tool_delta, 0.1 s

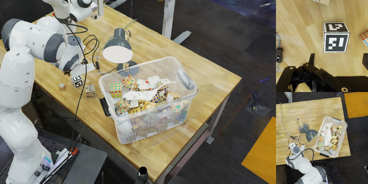R -370 1169 1096, -18 95 27, -86 -2 -51, 87. Camera 1281, 0 78 63, 100 0 0

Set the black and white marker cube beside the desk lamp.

R504507494502501500501
